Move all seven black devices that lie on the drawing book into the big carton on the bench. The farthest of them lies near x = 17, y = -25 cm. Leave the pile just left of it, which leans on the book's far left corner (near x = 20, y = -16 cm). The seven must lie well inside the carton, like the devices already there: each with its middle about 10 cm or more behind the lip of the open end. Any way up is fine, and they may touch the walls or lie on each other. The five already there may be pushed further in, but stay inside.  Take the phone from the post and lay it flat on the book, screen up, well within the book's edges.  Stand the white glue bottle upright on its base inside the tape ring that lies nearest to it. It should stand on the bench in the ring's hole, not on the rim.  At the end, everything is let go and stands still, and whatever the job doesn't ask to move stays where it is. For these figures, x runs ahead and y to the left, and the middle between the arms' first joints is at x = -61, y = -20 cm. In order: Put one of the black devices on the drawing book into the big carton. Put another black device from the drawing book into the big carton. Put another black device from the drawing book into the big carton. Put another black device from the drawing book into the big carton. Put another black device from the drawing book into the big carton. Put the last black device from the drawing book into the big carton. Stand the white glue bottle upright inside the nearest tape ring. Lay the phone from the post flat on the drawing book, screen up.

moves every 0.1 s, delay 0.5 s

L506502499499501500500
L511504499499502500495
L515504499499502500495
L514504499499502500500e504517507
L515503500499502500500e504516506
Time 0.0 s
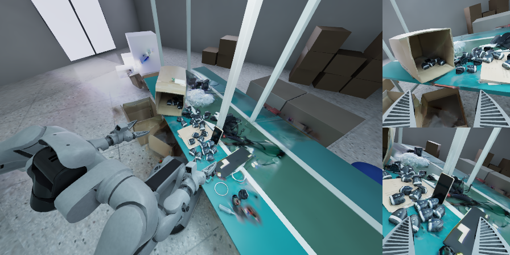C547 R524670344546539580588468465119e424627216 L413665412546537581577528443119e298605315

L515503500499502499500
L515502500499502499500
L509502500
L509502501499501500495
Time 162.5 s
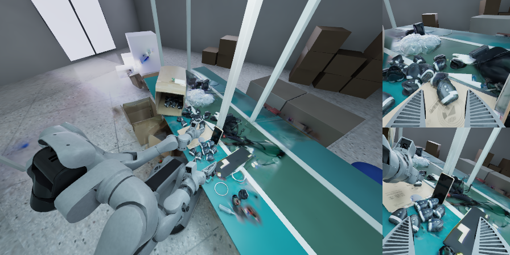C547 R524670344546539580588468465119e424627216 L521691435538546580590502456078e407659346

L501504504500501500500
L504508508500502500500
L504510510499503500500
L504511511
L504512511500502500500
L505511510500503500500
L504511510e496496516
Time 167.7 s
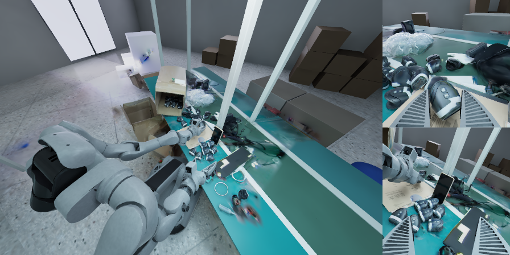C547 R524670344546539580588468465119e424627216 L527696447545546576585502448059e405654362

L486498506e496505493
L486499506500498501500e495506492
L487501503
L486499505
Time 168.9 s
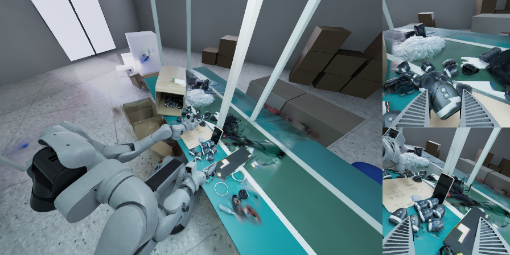C547 R524670344546539580588468465119e424627216 L512689453541547578587504452059e397658360

L484500507500498501500
L485501506
L486500506
L485501507500499501500
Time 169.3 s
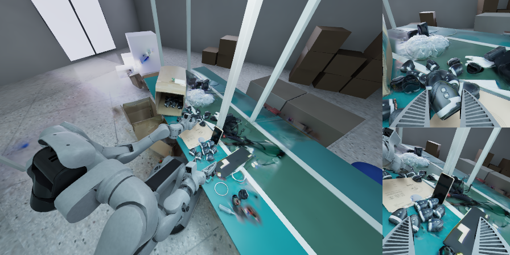C547 R524670344546539580588468465119e424627216 L508690455540548578588504453059e395659359

L486501506e496504494
L490501504e499504493
L491501502500499500500
L488500505
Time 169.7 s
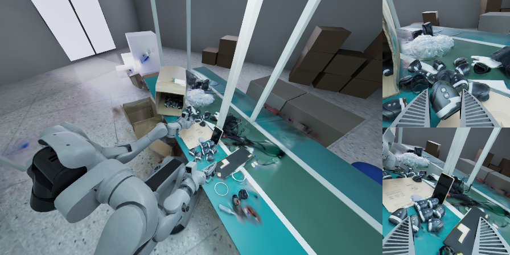C547 R524670344546539580588468465119e424627216 L502689457538548579589505454059e393660358

L485499507501498501500
L484500507
L484500507500498501500
L484500507
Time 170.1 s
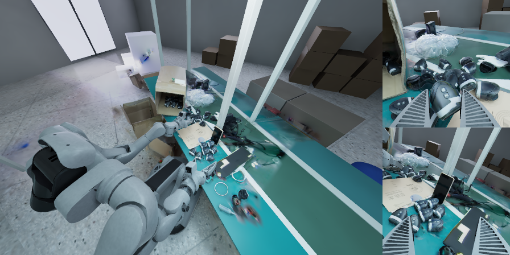C547 R524670344546539580588468465119e424627216 L497690459537548579589505455059e390661357

L486500506
L486501506500499501500
L490501504
L490500504
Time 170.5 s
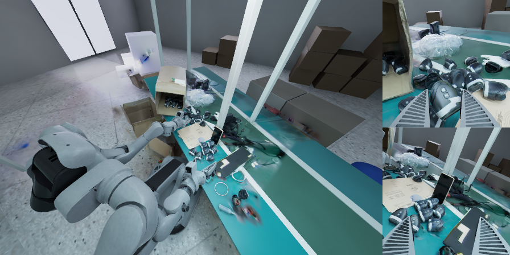C547 R524670344546539580588468465119e424627216 L492690462535548580590506457059e388662356

L487500506500499501500
L485501506
L486501506500499501500
L486501506
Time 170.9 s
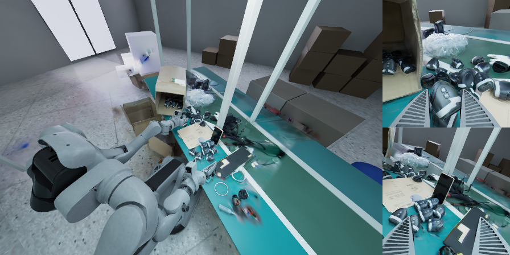C547 R524670344546539580588468465119e424627216 L487690464534549581591506458059e385663357

L486500505500499500500
L486500506500498500500
L486501505
L490501504
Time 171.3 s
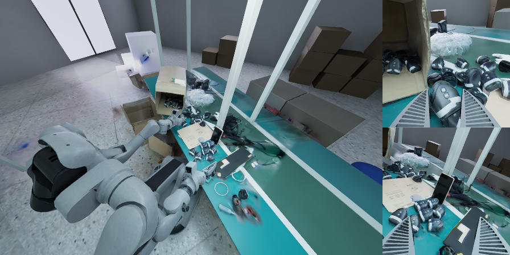C547 R524670344546539580588468465119e424627216 L482690466532549581591507459059e383663357

L490501504500499501500
L488500505
L486500506
L486501506500499501500
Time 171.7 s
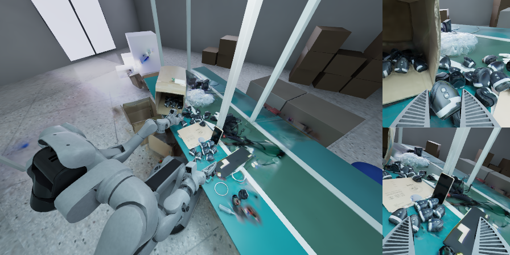C547 R524670344546539580588468465119e424627216 L476690469530549582592508461059e380663357

L486501506
L486500506500499501500
L486500506
L486500505500499501500
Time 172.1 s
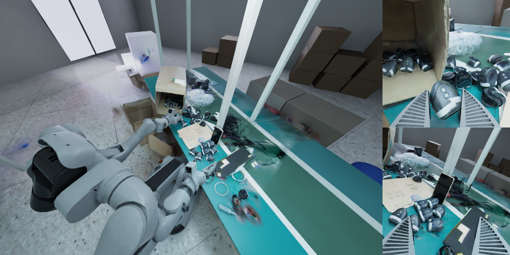C547 R524670344546539580588468465119e424627216 L472690471529549582592508462059e378663357

L490500504
L491501504
L488501506500499500500
L486501507500498501500
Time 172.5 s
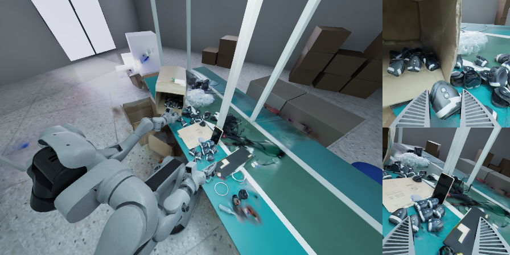C547 R524670344546539580588468465119e424627216 L466690473527550582593509464059e376663357

L487500506
L486500507500499500500
L486500507500499500500
L487500507500498501500
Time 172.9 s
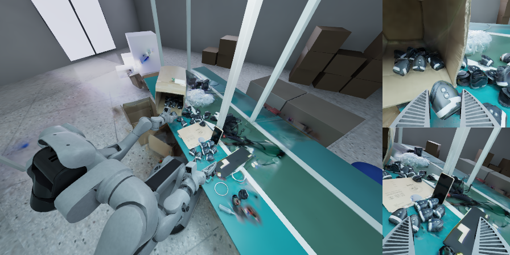C547 R524670344546539580588468465119e424627216 L462690475526550583593510465059e373663357

L487500507
L490500505
L491501506500499500500
L491502508500498500500
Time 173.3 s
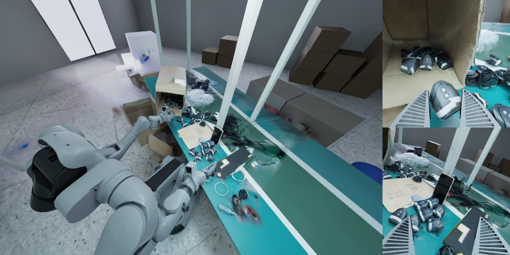C547 R524670344546539580588468465119e424627216 L456691478524550583594510467059e371663358

L489502511500498501500
L489500512500498501500
L489499512500498500500
L490500511500498500500
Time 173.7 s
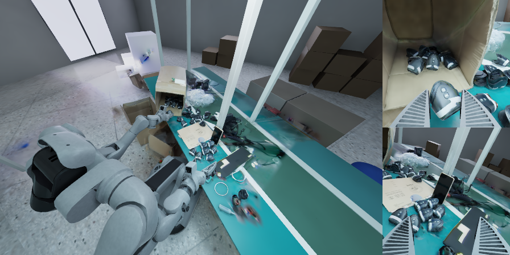C547 R524670344546539580588468465119e424627216 L452691480522550584594511469059e370663358

L490500511501498501500
L492499513501497500500
L493500516501497500500
L493499517501496501500
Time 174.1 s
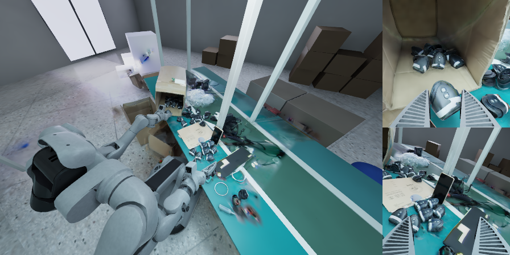C547 R524670344546539580588468465119e424627216 L447692484519551584595512471059e369662359

L493499516501496501500
L494499516501497500500
L493500516501497500500
L495498512
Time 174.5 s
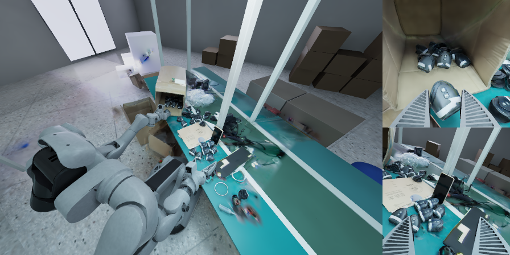C547 R524670344546539580588468465119e424627216 L444694488516552584596512474059e369661361

L496497513501498500500
L497498515501497500500
L497499517501497500500
L497499517501497501500
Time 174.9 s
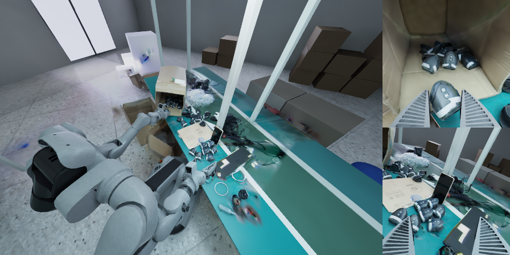C547 R524670344546539580588468465119e424627216 L442696493512552585597513478059e371660363

L496498518501497501500
L497498517502497500500
L497498517502497500500
L498499516501497500500
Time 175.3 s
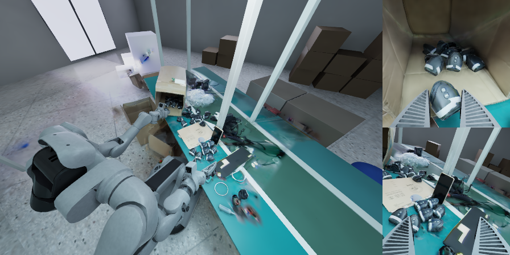C547 R524670344546539580588468465119e424627216 L440697498510552585597513481059e373659366

L499497512
L499496513
L498496516
L497495518
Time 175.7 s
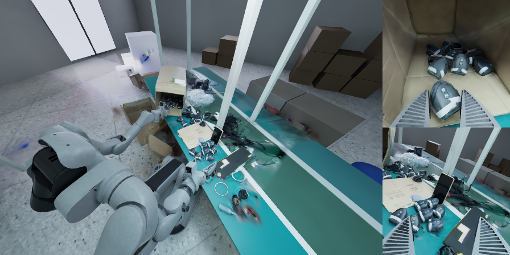C547 R524670344546539580588468465119e424627216 L439698504506552585598514485059e376656370

L497495518501499501500
L497495518
L499494518
L499495518
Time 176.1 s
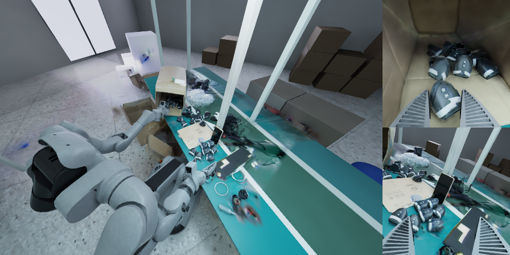C547 R524670344546539580588468465119e424627216 L439700508504552585598514487059e378654373

L499495518502499500500
L499495514
L499494512
L500495513
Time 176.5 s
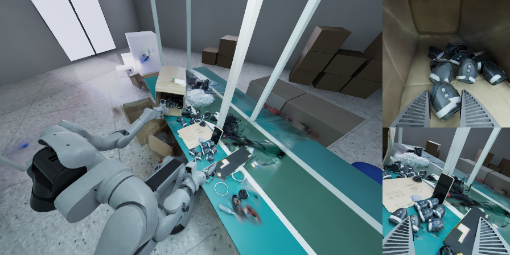C547 R524670344546539580588468465119e424627216 L438700514503552585598515487059e380651377

L499495513
L499494512
L499494511
L499495511
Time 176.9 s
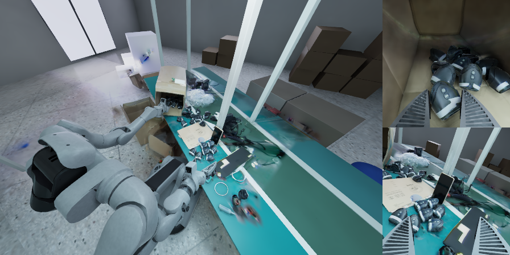C547 R524670344546539580588468465119e424627216 L437700519503552586598515488059e382647381

L499495510
L499494509
L499494509
L500495508
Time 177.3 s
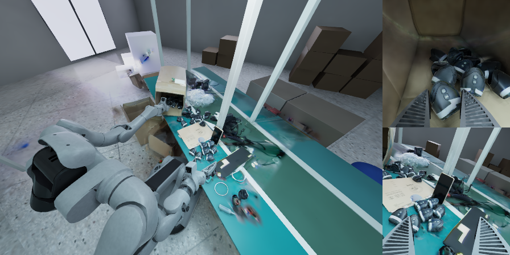C547 R524670344546539580588468465119e424627216 L437700523503552586598514488059e383645383

L500495507
L500495507
L499495508
L499495508
